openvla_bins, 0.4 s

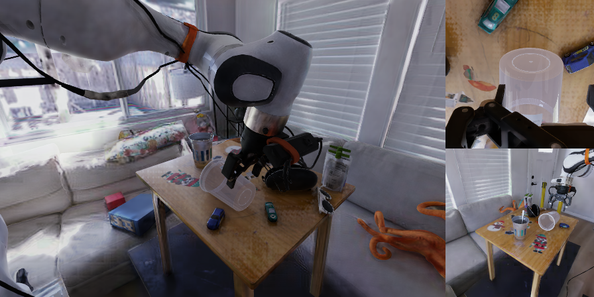R 53 84 565, -20 79 57, -77 24 -60, 88. Camera 399, -2 -92 -39

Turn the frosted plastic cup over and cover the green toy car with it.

128 128 128 127 128 128 254
